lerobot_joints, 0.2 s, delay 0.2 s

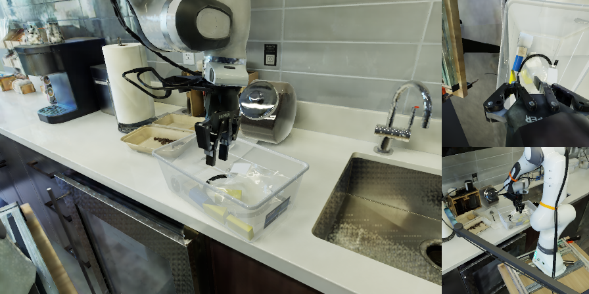R joints -4 11 -1 -139 -2 140 77, 439 -43 120, -19 0 -98, 97 16 -19, 44. Camera 81 -439 419, 61 65 -45, 71 -70 -6
{"j1.pos": -3.8, "j2.pos": 10.8, "j3.pos": -1.4, "j4.pos": -138.9, "j5.pos": -2.2, "j6.pos": 139.5, "j7.pos": 76.7, "grip.pos": 49}

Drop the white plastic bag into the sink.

{"j1.pos": -3.4, "j2.pos": 10.9, "j3.pos": -1.5, "j4.pos": -139.0, "j5.pos": -1.2, "j6.pos": 140.3, "j7.pos": 77.3, "grip.pos": 50}
